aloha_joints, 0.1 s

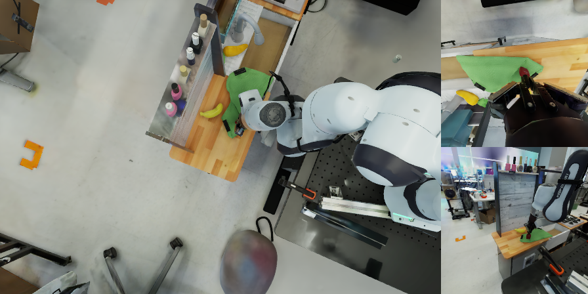R joints -6 56 -2 -114 -36 184 33, 585 -21 78, 22 -1 -98, 4 100 0, 14. Camera 584 162 1259, 2 -5 -100, -91 -42 0
[-0.109, 0.969, -0.027, -1.998, -0.632, 3.211, 0.568, 0.17]

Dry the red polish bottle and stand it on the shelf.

[-0.100, 1.005, -0.039, -1.962, -0.630, 3.231, 0.568, 0.00]
